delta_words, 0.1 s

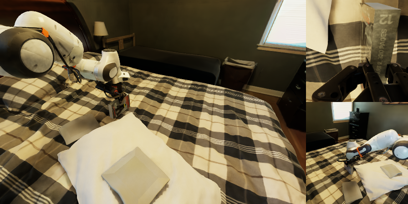R -206 519 797, 2 99 12, -86 -5 50, 21. Camera 605, 2 54 84, 100 -4 0

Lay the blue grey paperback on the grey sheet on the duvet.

R left 50 up 52 near 43 tipaway 6 cw 3 tipleft 9 close 21
